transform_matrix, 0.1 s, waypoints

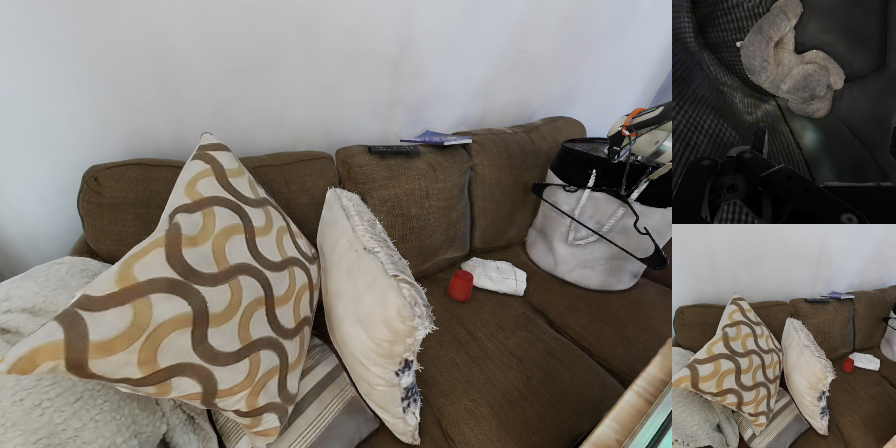R 477 -632 265, 14 8 -99, -61 79 -3, 88. Camera 138 671 791, 69 -45 -56, -51 -86 6
matrix: -0.775 -0.615 0.145 0.477 -0.610 0.788 0.079 -0.632 -0.163 -0.027 -0.986 0.265; gripper: 0.088

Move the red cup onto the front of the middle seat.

matrix: -0.772 -0.619 0.144 0.478 -0.614 0.785 0.078 -0.631 -0.162 -0.028 -0.986 0.266; gripper: 0.089
